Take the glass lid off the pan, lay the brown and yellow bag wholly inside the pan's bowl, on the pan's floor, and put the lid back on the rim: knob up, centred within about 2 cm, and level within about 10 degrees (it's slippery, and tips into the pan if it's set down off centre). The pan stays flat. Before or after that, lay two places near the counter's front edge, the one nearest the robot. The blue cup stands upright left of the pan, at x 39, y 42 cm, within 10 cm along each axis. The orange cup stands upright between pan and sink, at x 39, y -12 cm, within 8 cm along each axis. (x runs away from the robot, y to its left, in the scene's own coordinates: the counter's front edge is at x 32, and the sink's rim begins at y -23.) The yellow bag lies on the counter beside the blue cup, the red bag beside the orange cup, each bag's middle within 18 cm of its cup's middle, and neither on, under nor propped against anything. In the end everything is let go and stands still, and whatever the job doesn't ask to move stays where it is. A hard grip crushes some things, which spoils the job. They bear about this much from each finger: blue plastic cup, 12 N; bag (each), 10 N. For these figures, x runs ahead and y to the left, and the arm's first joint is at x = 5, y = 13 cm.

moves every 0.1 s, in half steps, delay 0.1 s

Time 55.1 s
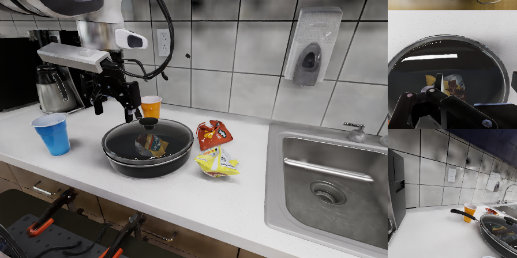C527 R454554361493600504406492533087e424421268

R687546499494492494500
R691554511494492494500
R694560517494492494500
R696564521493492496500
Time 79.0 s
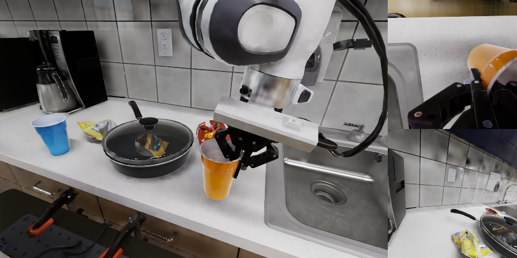C527 R524571331484599504407483534003e454427292

R519532512
R519522512
R519514512504502496497
R520508514504502496497
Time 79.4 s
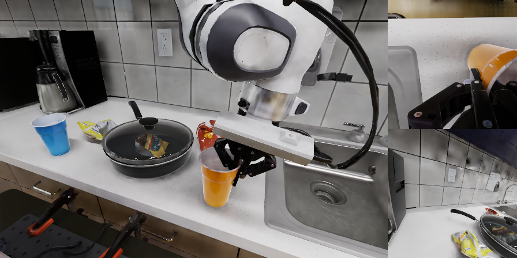C527 R524576331484599503407483534003e457428294

R519506512504502496540
R519506512503502494540
R520506511503502494537
R516506510501502496528
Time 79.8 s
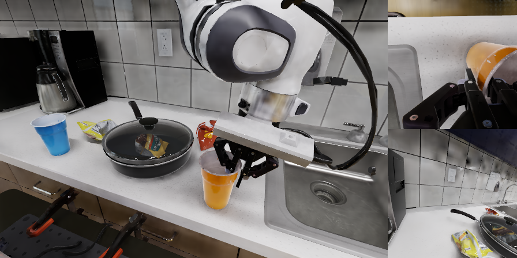C527 R525576331485599505407484534020e457429294

R511506508501500499518
R507504507500500500509
R504502504
hold
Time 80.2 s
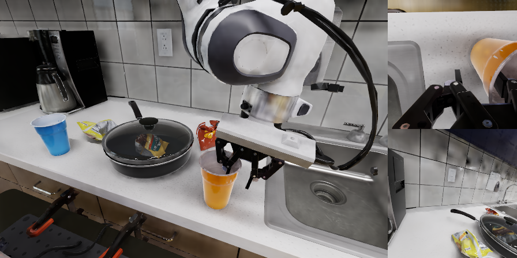C527 R526577332486599505407485534044e458429295

hold
hold
hold
hold
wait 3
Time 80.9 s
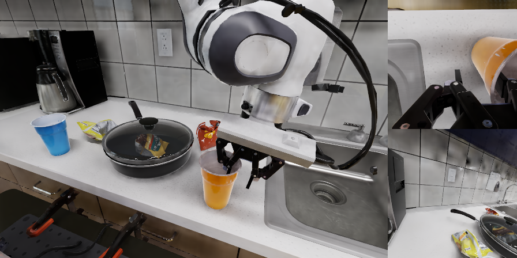C527 R527577333486599505407485534044e459429295

hold
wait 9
R497482500
R499468501
R499430501
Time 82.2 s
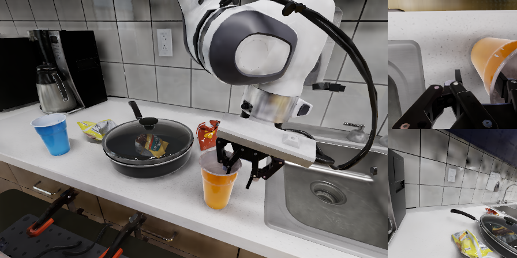C527 R526576333485599505407484534044e458429295

R499396501
R482386527498504496540
R464388555498506496540
R434422598496514493540
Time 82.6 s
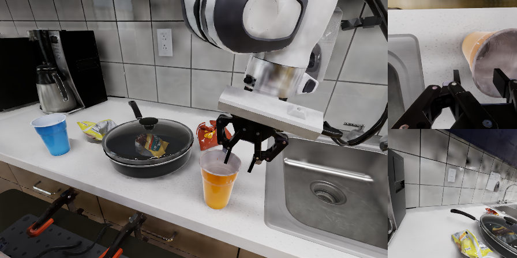C527 R526564335485599506408483535052e451426291

R412456629494520492530
R414496653491528489520
R427524666490534487511
R465546672490538485500
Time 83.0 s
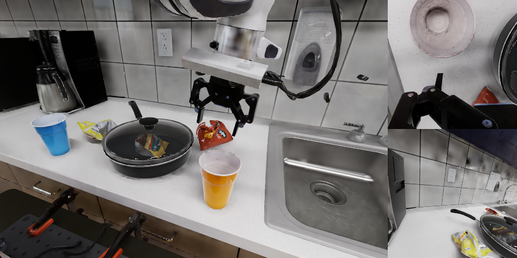C527 R513555355488599506412486545086e444424290

R498564678490540485500
R531578685490540487500
R552590691490538487500
R563592677490530490500
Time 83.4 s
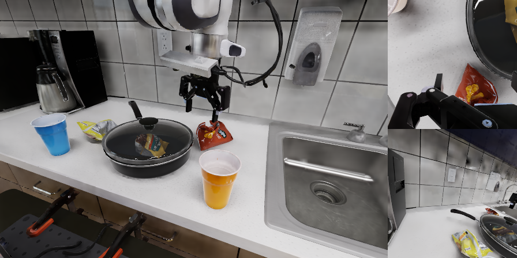C527 R508560379495600504422494562087e447428301

R564590661491524492500
R556576623494516494500
R549560588494510494500
R536540552496506496500
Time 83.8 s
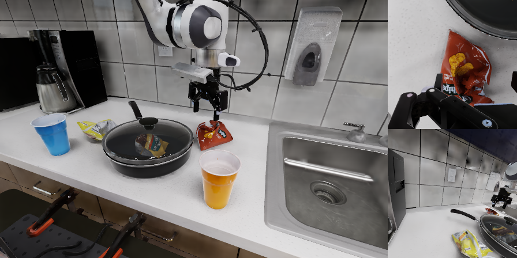C527 R513569401498600502430497571087e456438318

R529524528494504497500
R520514514
R516510507
R511512505
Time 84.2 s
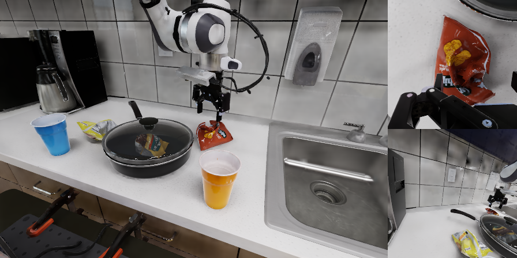C527 R516572405498600501431498572087e458442322

R509514503
R507516504
R506514503
R503508503
